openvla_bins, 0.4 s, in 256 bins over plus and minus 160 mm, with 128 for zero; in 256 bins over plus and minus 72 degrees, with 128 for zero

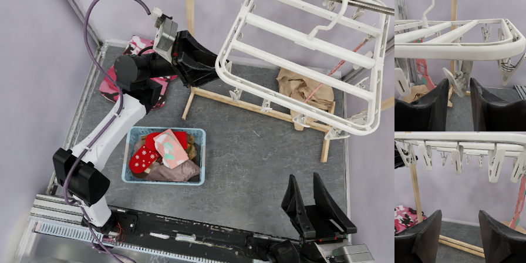R 235 108 457, -8 -98 -20, 100 -9 2, 48. L 57 -146 476, 93 -1 -36, -12 94 -33, 25. Camera 858, 0 -28 -96

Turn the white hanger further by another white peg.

128 128 128 128 128 128 142 150 162 116 128 123 113 45
